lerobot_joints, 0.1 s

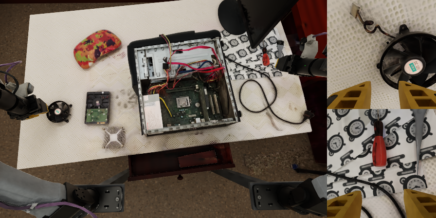R joints -19 128 76 -9 -17 -6, 483 -425 97, 54 12 -83, -9 -97 -20, 39. L joints 40 129 82 -44 0 17, 298 563 73, -2 -1 -100, 40 -92 0, 24. Camera 150 78 706, 24 -1 -97, -1 -100 0
{"right_j1.pos": -19.4, "right_j2.pos": 128.1, "right_j3.pos": 76.2, "right_j4.pos": -8.8, "right_j5.pos": -17.2, "right_j6.pos": -5.8, "right_grip.pos": 42, "left_j1.pos": 39.9, "left_j2.pos": 128.8, "left_j3.pos": 81.7, "left_j4.pos": -43.8, "left_j5.pos": -0.3, "left_j6.pos": 16.7, "left_grip.pos": 26}

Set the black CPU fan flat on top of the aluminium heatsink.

{"right_j1.pos": -19.4, "right_j2.pos": 128.1, "right_j3.pos": 76.2, "right_j4.pos": -8.8, "right_j5.pos": -17.2, "right_j6.pos": -5.8, "right_grip.pos": 43, "left_j1.pos": 40.3, "left_j2.pos": 130.7, "left_j3.pos": 80.9, "left_j4.pos": -41.1, "left_j5.pos": -0.4, "left_j6.pos": 17.6, "left_grip.pos": 26}
